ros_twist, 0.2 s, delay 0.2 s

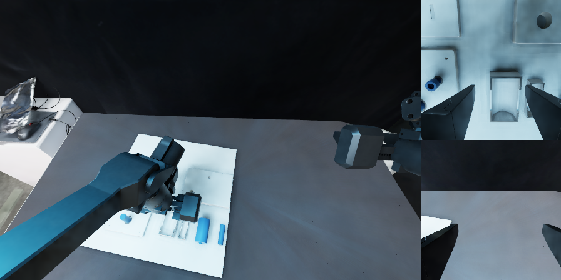R 347 -247 301, 79 2 -62, 0 -100 -3, 86. L 277 146 59, 5 -3 -100, -17 -99 2, 50. Camera 147 39 557, 59 -1 -81, 1 -100 2

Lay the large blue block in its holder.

right_twist: {linear: {x: 0.000, y: 0.000, z: 0.000}, angular: {x: 0.00, y: 0.00, z: 0.00}}
right_gripper: {position: 0.086}
left_twist: {linear: {x: -0.097, y: -0.154, z: 0.004}, angular: {x: 0.05, y: 0.10, z: 0.04}}
left_gripper: {position: 0.050}
